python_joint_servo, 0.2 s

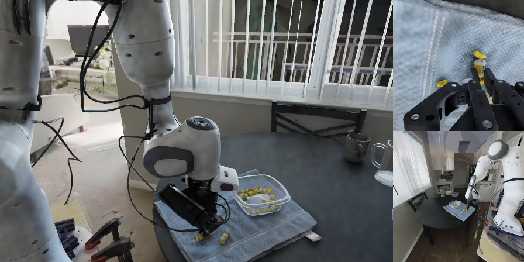R joints -8 19 5 -155 24 177 -36, 398 -50 33, 6 3 -100, -16 99 2, 11. Camera 62 -502 602, 51 75 -42, 82 -57 0
arm.servo_j([-0.147, 0.332, 0.083, -2.704, 0.421, 3.087, -0.633])
arm.gripper.move(0.011)

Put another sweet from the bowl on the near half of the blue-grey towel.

arm.servo_j([-0.148, 0.332, 0.084, -2.704, 0.422, 3.087, -0.637])
arm.gripper.move(0.034)
